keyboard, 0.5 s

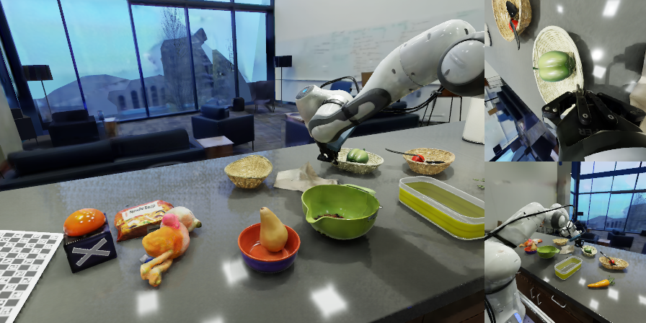R 353 378 988, 46 84 30, -69 55 -47, 6. Camera 422, -2 34 94, 100 5 0

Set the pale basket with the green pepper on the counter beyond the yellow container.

> r1 x6
